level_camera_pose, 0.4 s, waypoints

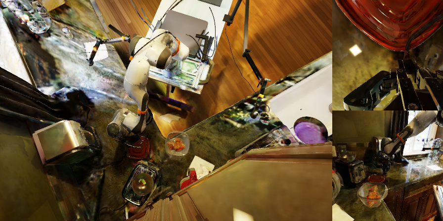R -277 1374 140, 0 100 0, -76 0 -65, 13. Camera 1396, 0 97 23, 100 0 0
R431843285500600500424500435013

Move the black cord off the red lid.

R426839291500600500428500431000
